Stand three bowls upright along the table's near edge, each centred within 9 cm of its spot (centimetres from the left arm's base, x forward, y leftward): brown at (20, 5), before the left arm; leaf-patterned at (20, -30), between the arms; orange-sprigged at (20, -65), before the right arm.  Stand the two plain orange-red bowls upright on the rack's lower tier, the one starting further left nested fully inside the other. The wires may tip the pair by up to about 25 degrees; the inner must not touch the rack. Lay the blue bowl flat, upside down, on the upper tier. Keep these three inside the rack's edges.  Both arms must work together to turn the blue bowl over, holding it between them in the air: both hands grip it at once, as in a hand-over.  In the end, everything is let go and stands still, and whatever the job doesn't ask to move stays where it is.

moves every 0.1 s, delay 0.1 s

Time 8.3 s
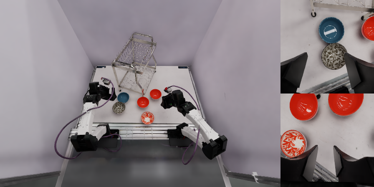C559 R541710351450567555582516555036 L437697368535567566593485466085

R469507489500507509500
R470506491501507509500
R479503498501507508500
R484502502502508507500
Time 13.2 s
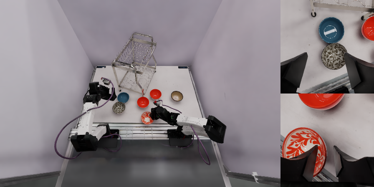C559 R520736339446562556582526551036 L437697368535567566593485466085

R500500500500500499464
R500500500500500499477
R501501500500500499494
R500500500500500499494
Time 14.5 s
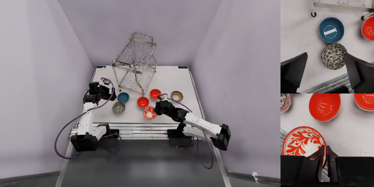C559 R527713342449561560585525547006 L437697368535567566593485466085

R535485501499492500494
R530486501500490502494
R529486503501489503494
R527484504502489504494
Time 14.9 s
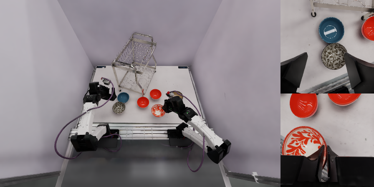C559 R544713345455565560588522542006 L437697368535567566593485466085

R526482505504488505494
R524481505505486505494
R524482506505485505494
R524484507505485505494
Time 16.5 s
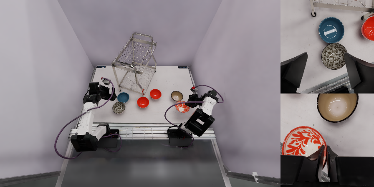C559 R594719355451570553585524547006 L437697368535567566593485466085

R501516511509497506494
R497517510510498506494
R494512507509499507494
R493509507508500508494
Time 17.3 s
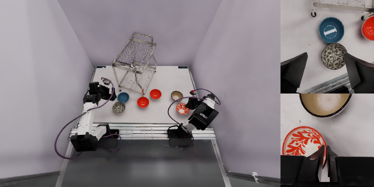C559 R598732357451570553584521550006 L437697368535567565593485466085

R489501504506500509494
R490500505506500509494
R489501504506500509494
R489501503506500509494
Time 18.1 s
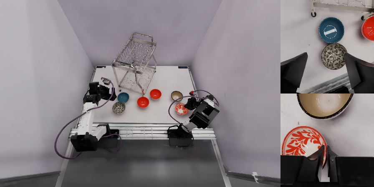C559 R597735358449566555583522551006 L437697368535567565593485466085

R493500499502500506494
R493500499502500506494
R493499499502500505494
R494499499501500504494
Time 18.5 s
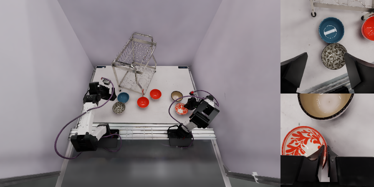C559 R597735359448564556583523551006 L437697368535567565593485466085

R496499499
R498499499
R498498499
hold
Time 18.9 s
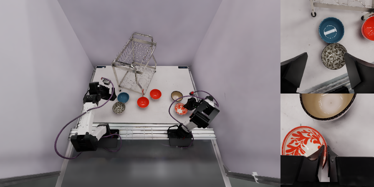C559 R596736358446563556582525551006 L437697368535567565593485466085

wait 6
R499499500500500500530
R500499500500500500530
R500499500500500500527
hold
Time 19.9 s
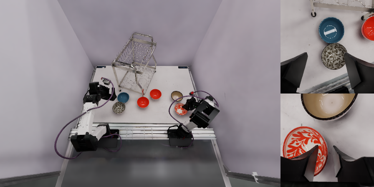C559 R595735358446563556582525551034 L437697368535567565593485466085

R501499501
R502499502
R502499502
R507478504
R511457507
R513438511501501499500
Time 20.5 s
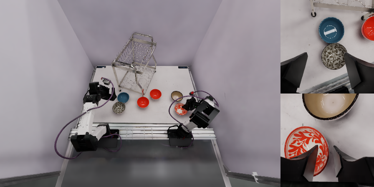C559 R595733358445563555582526551035 L437697368535567565593485466085

R510429512
R486447506499502502500
R467466502497503504500
R456482501496505505500
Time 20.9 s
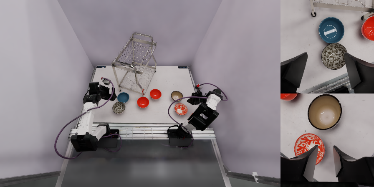C559 R599714363449562560584519551035 L437697368535567565593485466085

R453491503496506505500
R458498507496508503500
R462503511496509501500
R465504515497511499500
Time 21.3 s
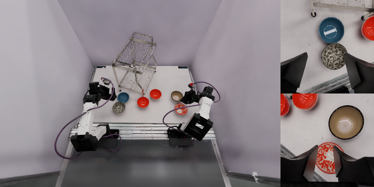C559 R582709362445560558582525551035 L437697368535567565593485466085

R467503517498512498500
R469501519499514498500
R470500521501514497500
R470499523501515497500
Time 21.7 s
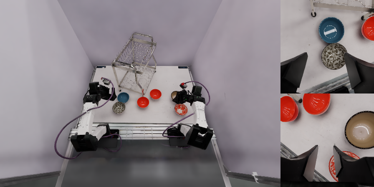C559 R566710362446562557583527549035 L437697368535567565593485466085

R470499524502516497500
R469498525503517498500
R469497526504517498500
R469496527505517498500
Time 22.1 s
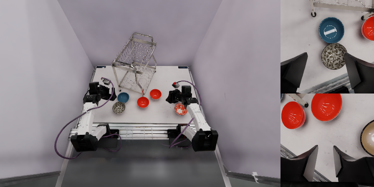C559 R553711363449564557585527546035 L437697368535567565593485466085

R468495528506517498500
R466495529506517499500
R465492530507517499500
R464490532508517500500
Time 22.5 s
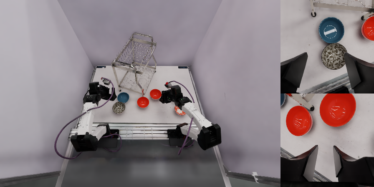C559 R540714364453567557587526541035 L437697368535567565593485466085

R462486534510517501500
R463484535511516502500
R472483532511514503500
R478486531511513503500
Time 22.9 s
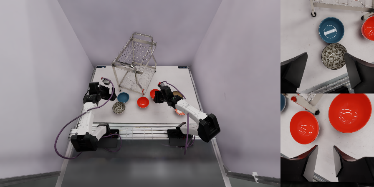C559 R528717366458570558590524536035 L437697368535567565593485466085

R482489529511511504500
R481491527511510503500
R481492525511508503500
R483490524511508503500
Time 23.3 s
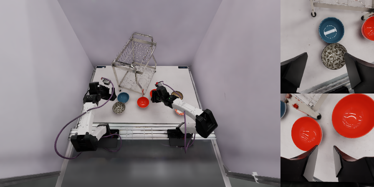C559 R523719368461569560592524532035 L437697368535567565593485466085

R485489523511507504500
R487489522510507504500
R487490521510507503500
R488492520509507503500
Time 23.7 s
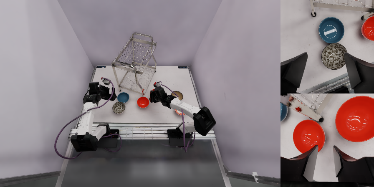C559 R520720370461568562592524532035 L437697368535567565593485466085

R488492519509507502500
R491490519509506503500
R493488519509506502500
R494487518508506503500
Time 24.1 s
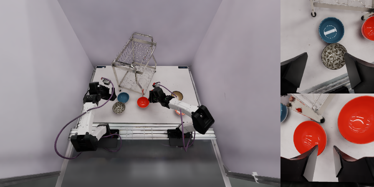C559 R518722370461568562592524531035 L437697368535567565593485466085

R495487518508506502500
R495488518508506502500
R495488517508506502500
R495487516508505502500
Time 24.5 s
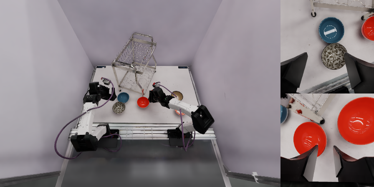C559 R518722371462567563592524530035 L437697368535567565593485466085

R495487513507504502500
R497489510505503502500
R499495505503502501500
hold
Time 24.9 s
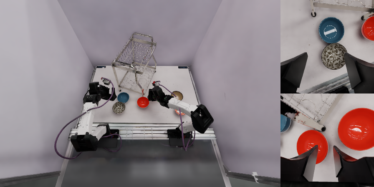C559 R517718375463562569593524528035 L437697368535567565593485466085

R501503499
R501503497
R501504497
R501504497
R501503497
R501503497
R501503497
R501503498
R501503498
R501503498
R501503498
R501503498
R501503498
R501503498
R498515497
R496525496
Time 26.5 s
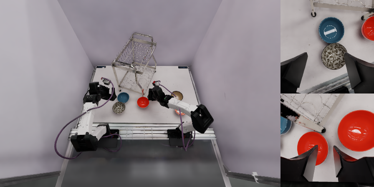C559 R517718375464561570593523528035 L437697368535567565593485466085

R494531496
R493520500
R492509506503501503500
R491503509504501505500
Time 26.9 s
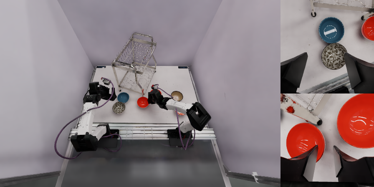C559 R517729372465567566594521529035 L437697368535567565593485466085

R492505508504501504500
R494508505503501503500
R494506504503501503500
R493503505504501503500
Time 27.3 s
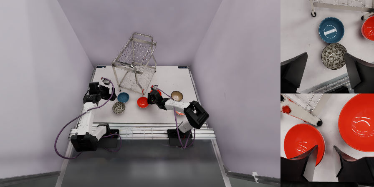C559 R516732372464566566593522529035 L437697368535567565593485466085

R493502505504502503500
R494503505503502503500
R496502506503502503500
R498500506503503502500
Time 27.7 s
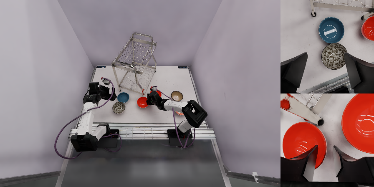C559 R514735372463566566593522530035 L437697368535567565593485466085

R498497506503502502500
R498496506503502502500
R498496506503502502500
R499496506503502502500
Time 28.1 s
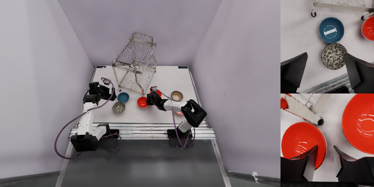C559 R514735372463565566593523529035 L437697368535567565593485466085

R499496505503502502500
R500498504502502501500
R501499502
hold
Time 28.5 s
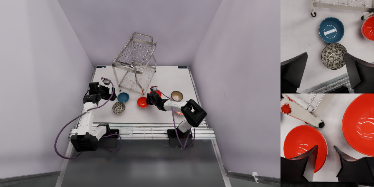C559 R513734373463563568593524529035 L437697368535567565593485466085

hold
hold
hold
R500500500500500500464
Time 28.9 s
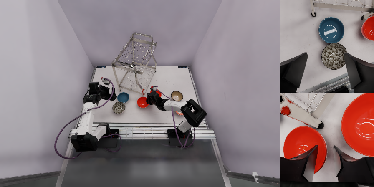C559 R514734374463563569593524528035 L437697368535567565593485466085

R500500500500500500464
R500500500500500500477
R500500500500500500495
R499499500500499500495
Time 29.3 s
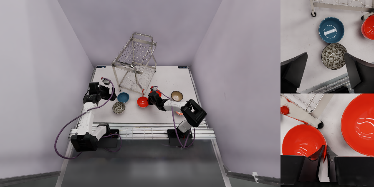C559 R514734374464563569593524528005 L437697368535567565593485466085

R499499500500499500495
R497481496
R495462492
R494444489
R492428490
R501425493501501501495
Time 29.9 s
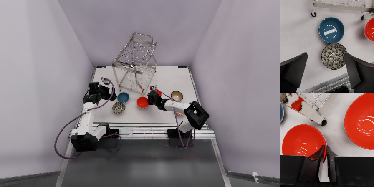C559 R512727371463564567593523530005 L437697368535567565593485466085

R513432492498502498495
R530451495495502495495
R540464498494501493495
R543476501493500493495
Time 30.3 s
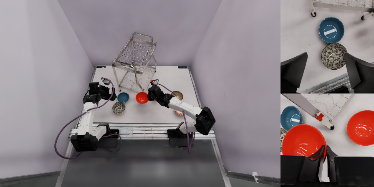C559 R513706370462562569593524529005 L437697368535567565593485466085

R542485508495498495495
R536488513497496497495
R531490517499495499495
R519488512500494500495
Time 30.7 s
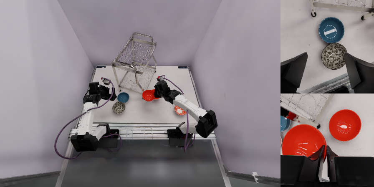C559 R528705374470568567595520523005 L437697368535567565593485466085

R510488512502493502495
R504489513503493503495
R505491516503495503495
R504492518504496503495
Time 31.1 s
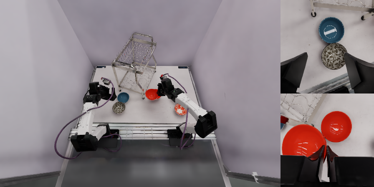C559 R534706378469569565595520524005 L437697368535567565593485466085

R501491517504496503495
R500489515505495504495
R499489515505496504495
R500488515505496503495
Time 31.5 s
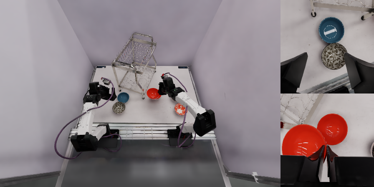C559 R536707381469570565595520524005 L437697368535567565593485466085

R500490514505497503495
R500490513505497503495
R498488511505497503495
R497488509505496503495
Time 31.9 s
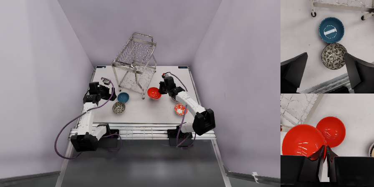C559 R537707383468569566595520525005 L437697368535567565593485466085

R497490507504496503495
R497490506503497503495
R497490506503497502495
R497491505503497502495
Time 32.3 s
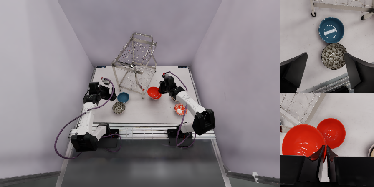C559 R537707384467568566594521526005 L437697368535567565593485466085

R497491505503498502495
R498491505503499502495
R498492504
R498493503
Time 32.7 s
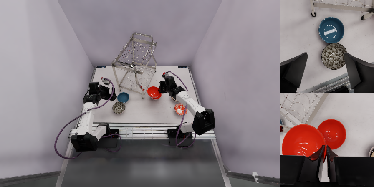C559 R537706384465567566594522527005 L437697368535567565593485466085

R499494502
R500497501
hold
hold
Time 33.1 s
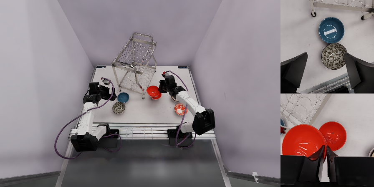C559 R536705385465565567593522528005 L437697368535567565593485466085

hold
R509504511501500500495
R517509523502500501495
R519511527
R516522526502499501495
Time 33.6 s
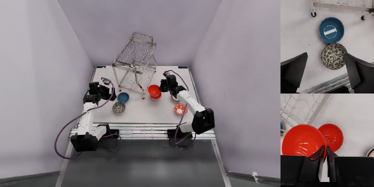C559 R540705389466564568594522526005 L437697368535567565593485466085

R509528522502498502495
R504523515502497502495
R502531507
R499534500
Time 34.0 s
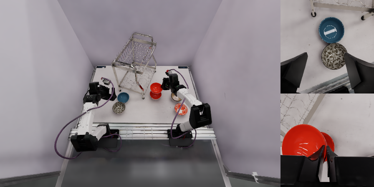C559 R544710397465562570594523526005 L437697368535567565593485466085

R498535497
R499531496
R500527497
R500523497
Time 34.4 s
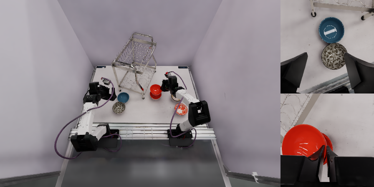C559 R544718397464562570593523527005 L437697368535567565593485466085

R500523496
R501524494
R501524494
R501523493
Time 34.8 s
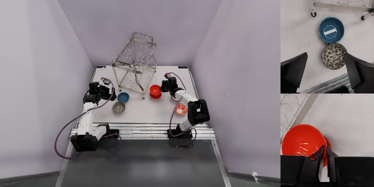C559 R544721398464561570593523528005 L437697368535567565593485466085

R501523493
R501521493
R501518493
R501516493
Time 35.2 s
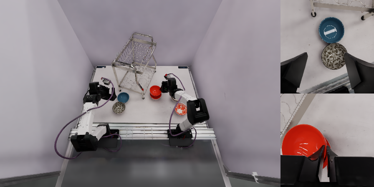C559 R544723398464561571593523528005 L437697368535567565593485466085

R501515492497499500495
R501515491497499500495
R502516490496499499495
R502516490496500499495
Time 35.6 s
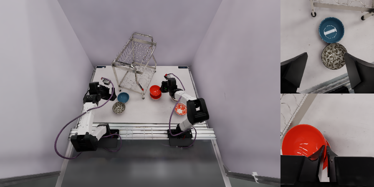C559 R544724399463560571593523529005 L437697368535567565593485466085

R502513492496500499495
R501509495
R500504498
R500501499
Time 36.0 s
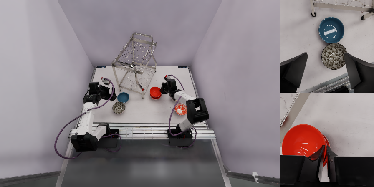C559 R544727397464562569593523528005 L437697368535567565593485466085

hold
hold
R500501499500500500540
R500501499500500500540
R500501499500500500534
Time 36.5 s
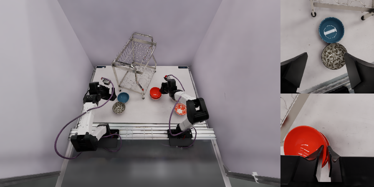C559 R544727397464562569593523528026 L437697368535567565593485466085

hold
hold
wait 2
R499506502503501503500
R497510504506502505500
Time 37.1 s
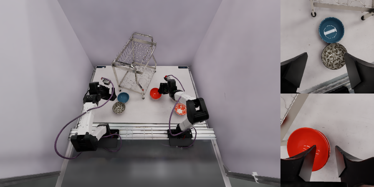C559 R544727396463562569593523528044 L437697368535567565593485466085

R497513506507503506500
R497508508506503505500
R496501511507503506500
R495498512508503506500
